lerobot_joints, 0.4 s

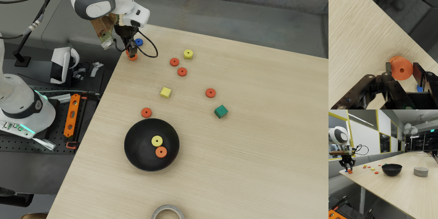R joints 17 -8 20 -150 5 144 0, 347 258 41, 0 1 -100, -53 85 1, 36. Camera 536 -342 731, -4 46 -89, 100 9 0
{"j1.pos": 16.8, "j2.pos": -7.5, "j3.pos": 19.9, "j4.pos": -150.0, "j5.pos": 5.2, "j6.pos": 144.1, "j7.pos": 0.3, "grip.pos": 43}

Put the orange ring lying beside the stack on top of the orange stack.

{"j1.pos": 17.9, "j2.pos": -6.1, "j3.pos": 18.7, "j4.pos": -149.0, "j5.pos": 2.9, "j6.pos": 144.2, "j7.pos": 1.9, "grip.pos": 0}
